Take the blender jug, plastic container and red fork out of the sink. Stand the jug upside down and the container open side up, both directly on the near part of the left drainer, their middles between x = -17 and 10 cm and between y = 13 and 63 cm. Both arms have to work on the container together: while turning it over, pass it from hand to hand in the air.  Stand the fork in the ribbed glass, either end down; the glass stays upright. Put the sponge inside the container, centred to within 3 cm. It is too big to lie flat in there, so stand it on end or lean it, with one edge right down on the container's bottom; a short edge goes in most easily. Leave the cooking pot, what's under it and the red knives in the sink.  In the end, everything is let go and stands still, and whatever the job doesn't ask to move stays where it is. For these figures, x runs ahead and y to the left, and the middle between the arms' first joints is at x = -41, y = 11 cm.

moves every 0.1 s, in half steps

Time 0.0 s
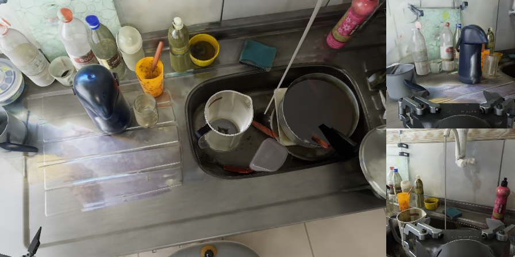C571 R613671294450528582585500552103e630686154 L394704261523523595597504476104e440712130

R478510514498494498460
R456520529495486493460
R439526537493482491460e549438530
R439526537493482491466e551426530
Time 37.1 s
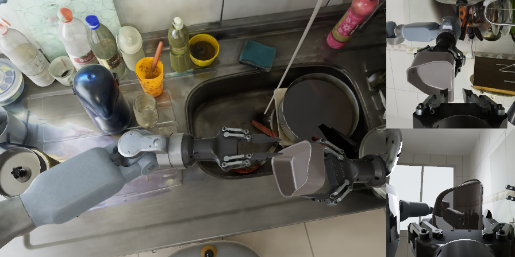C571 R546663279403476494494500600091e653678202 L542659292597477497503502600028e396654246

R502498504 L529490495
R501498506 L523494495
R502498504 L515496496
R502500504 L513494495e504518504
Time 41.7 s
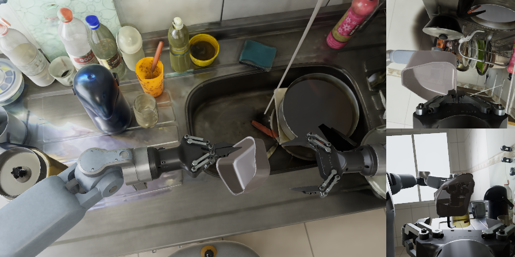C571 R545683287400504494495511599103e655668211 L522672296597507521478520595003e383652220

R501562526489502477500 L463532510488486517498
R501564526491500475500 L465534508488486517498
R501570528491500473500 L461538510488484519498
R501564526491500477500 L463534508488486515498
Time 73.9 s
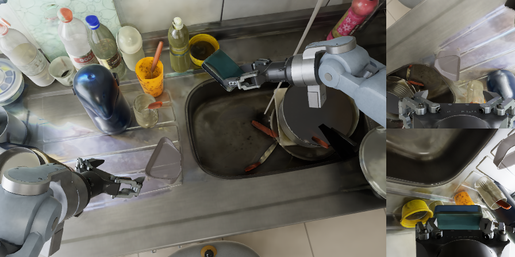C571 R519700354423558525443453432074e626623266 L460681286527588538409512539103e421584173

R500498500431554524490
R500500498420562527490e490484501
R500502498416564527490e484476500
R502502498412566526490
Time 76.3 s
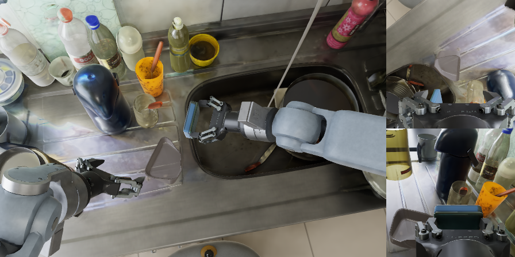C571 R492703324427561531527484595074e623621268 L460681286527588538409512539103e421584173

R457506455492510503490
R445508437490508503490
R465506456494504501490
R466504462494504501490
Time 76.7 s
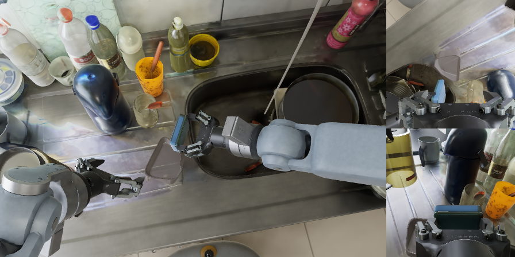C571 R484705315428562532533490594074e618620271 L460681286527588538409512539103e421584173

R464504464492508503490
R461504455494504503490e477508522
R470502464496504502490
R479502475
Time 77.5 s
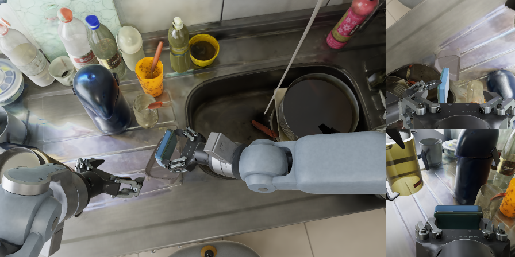C571 R475706306429562532539497592074e612621276 L460681286527588538409512539103e421584173

R487500486
R489498491498500502490
R489498493
R489498493498502502490
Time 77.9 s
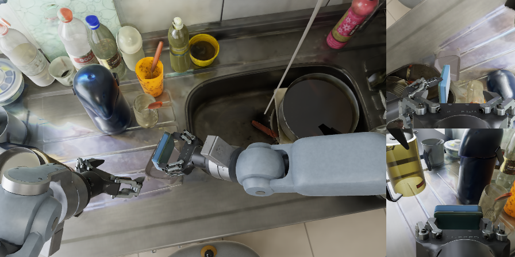C571 R474706304429563532540499592074e610621277 L460681286527588538409512539103e421584173

R489500493
R493500493
R494498497
R496496500
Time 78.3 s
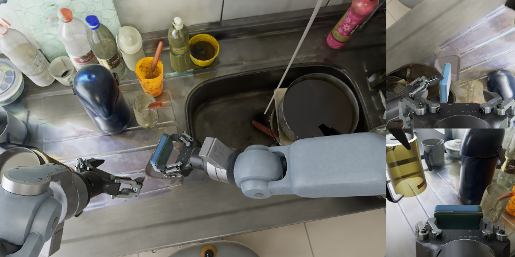C571 R473707303429562532540499592074e609621278 L460681286527588538409512539103e421584173

R496496500
R498498500
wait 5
R498512500
R496522500500496500490
R498540500
R501546506
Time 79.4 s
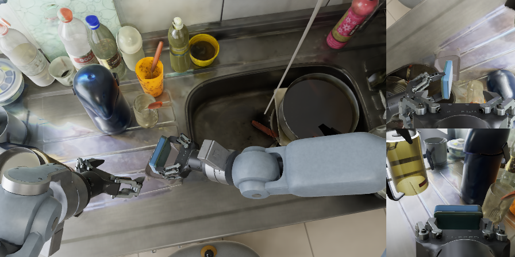C571 R472710302427562531538499592074e608623279 L460681286527588538409512539103e421584173

R504536502
R504528504
R502526504
R504530504
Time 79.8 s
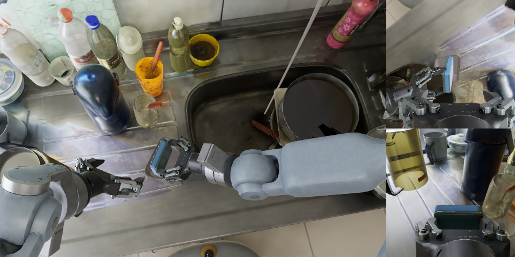C571 R472717302428562530538499592074e606626282 L460681286527588538409512539103e421584173

R504524504
R504516504
R504512504
R503512506
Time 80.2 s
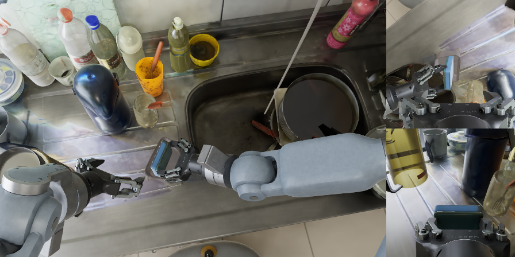C571 R472719302428562530538499592074e605627283 L460681286527588538409512539103e421584173

R504514504
R504514504
R502514504
R502514504
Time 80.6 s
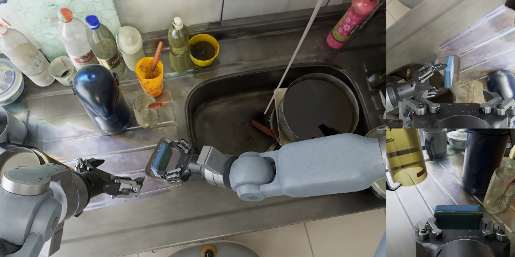C571 R472721302428562530538499592074e605628283 L460681286527588538409512539103e421584173

R504510504
R504506504
R504502504
R504502504
R504502504
R504502504
R504502504
R502502502
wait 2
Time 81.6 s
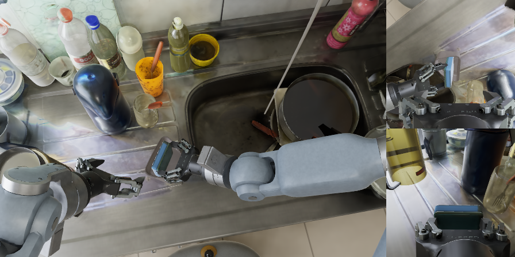C571 R472722303428562530538499592074e604629284 L460681286527588538409512539103e421584173

R502500502500498500530
R500500502500498500530
R500500502500500500527
R498498498500500500510
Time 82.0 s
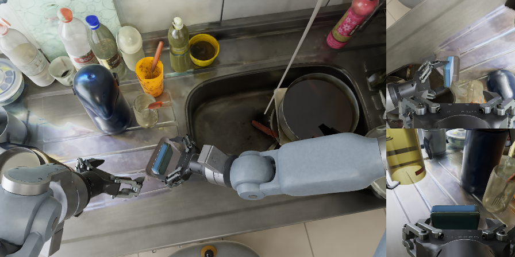C571 R472722303428562530538499592102e605629284 L460681286527588538409512539103e421584173

hold
R498498498
R498498498
hold
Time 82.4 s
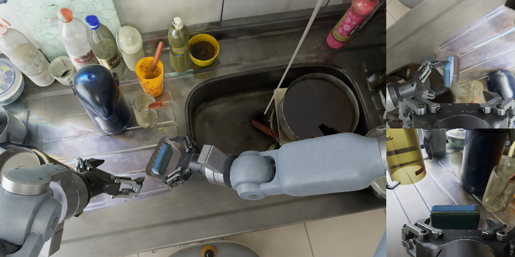C571 R472722303428562530538499592103e605628283 L460681286527588538409512539103e421584173

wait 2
R502492498
R504482496
R508460497
R515444496
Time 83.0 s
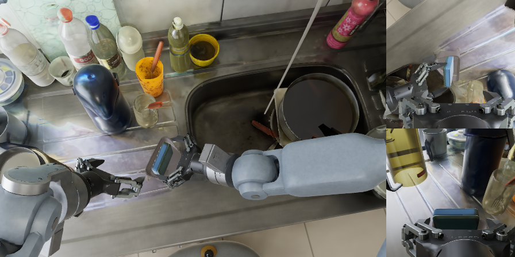C571 R473717302428563530538499593103e608626281 L460681286527588538409512539103e421584173

R525422497
R533412496502498500500
R542404499
R550406500500498502500e579490429
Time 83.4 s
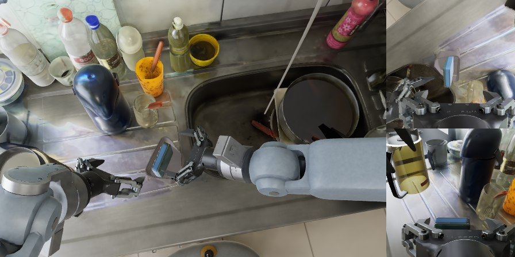C571 R481700301428563529536499593103e619619270 L460681286527588538409512539103e421584173

R548420502e570500436
R542434505
R522464503
R506486503
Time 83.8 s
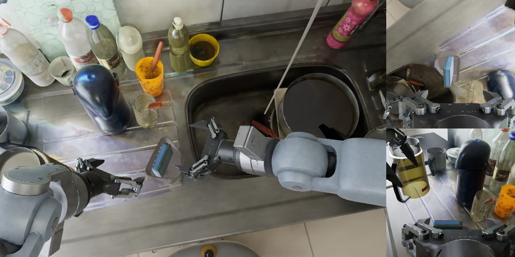C571 R487690302427562529536499593103e628619261 L460681286527588538409512539103e421584173

hold
hold
hold
hold
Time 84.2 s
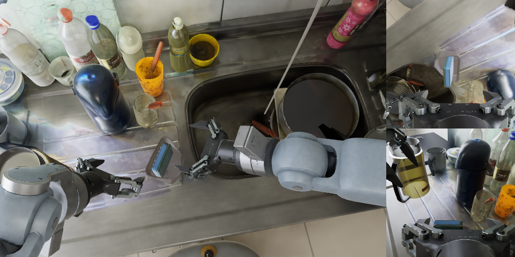C571 R487690302427562529536499593103e628619261 L460681286527588538409512539103e421584173

hold
hold
hold
hold
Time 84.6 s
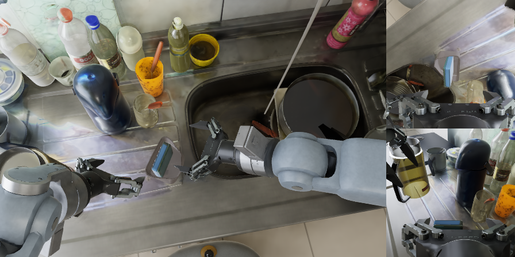C571 R487690302427562529536500593103e628619261 L460681286527588538409512539103e421584173

hold
hold
hold
hold
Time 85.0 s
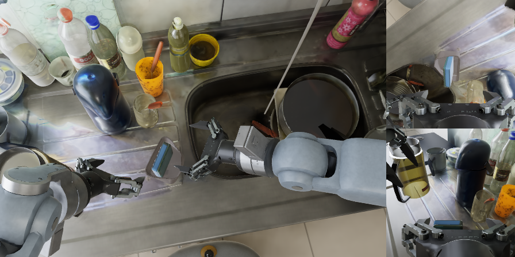C571 R487690302427562529536500593103e628619261 L460681286527588538409512539103e421584173

done
